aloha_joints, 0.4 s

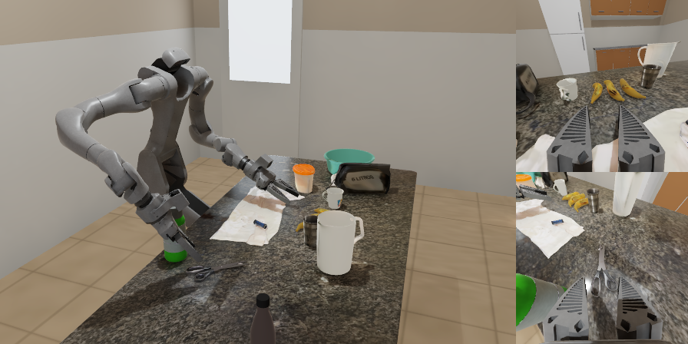R joints -140 -63 58 -95 32 -16 61, 332 -517 87, 42 38 -82, 68 -74 0, 77. L joints 93 29 29 -132 -22 30 32, 486 65 63, 89 -18 -42, -21 -98 -4, 69. Camera 970 -1665 829, -32 88 -34, 94 34 0
[1.626, 0.506, 0.510, -2.305, -0.385, 0.517, 0.551, 0.58, -2.446, -1.107, 1.016, -1.666, 0.560, -0.275, 1.067, 0.64]

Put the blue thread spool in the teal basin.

[1.576, 0.456, 0.569, -2.442, -0.450, 0.810, 0.597, 0.51, -2.446, -1.107, 1.016, -1.666, 0.560, -0.275, 1.067, 0.64]
